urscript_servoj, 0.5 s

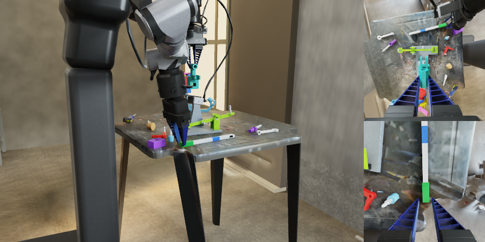R joints -23 -59 68 -123 -20 67 -22, 201 -210 19, 24 4 -97, 16 -99 0, 32. L joints -76 41 -57 -103 80 86 106, 343 3 253, -1 -26 -97, -100 5 0, 21. Camera -218 -1180 325, 39 90 -22, 92 -40 0
servoj([-0.3991, -1.0271, 1.1917, -2.1518, -0.3552, 1.1742, -0.3832]) # right
rq_move(176) # right
servoj([-1.3296, 0.7119, -0.9908, -1.7947, 1.4001, 1.4932, 1.8493]) # left
rq_move(203) # left

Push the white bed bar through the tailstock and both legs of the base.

servoj([-0.3991, -1.0201, 1.1940, -2.1352, -0.3526, 1.1651, -0.3868]) # right
rq_move(255) # right
rq_move(255) # left
